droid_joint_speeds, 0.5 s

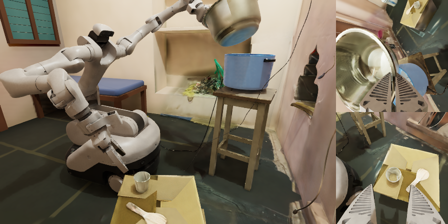R joints -93 -69 47 -111 25 -53 61, 408 -461 459, 38 29 -88, 60 -80 0, 104. L joints -99 52 129 -61 -41 -32 -71, 640 252 1009, 60 -47 -65, -51 41 -76, 9. Camera 790 -981 899, -32 88 -34, 94 34 0

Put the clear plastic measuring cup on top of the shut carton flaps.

[-0.06, -0.03, 0.04, 0.01, 0.06, 0.02, -0.04, 0.12, 0.05, -0.22, 0.08, 0.14, 0.11, 0.44, 0.16, 1.00]
